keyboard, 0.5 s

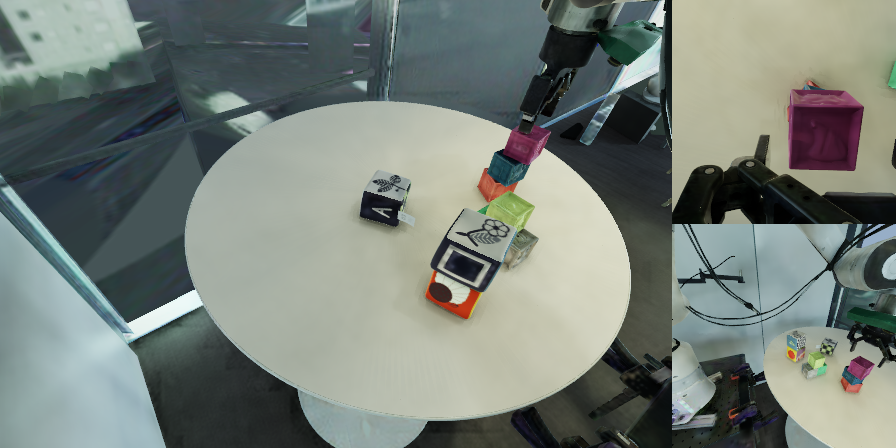R 377 342 602, 0 100 -2, -71 -1 -70, 87. Camera 523, 0 71 70, 100 0 0

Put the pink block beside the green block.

> f15 x40
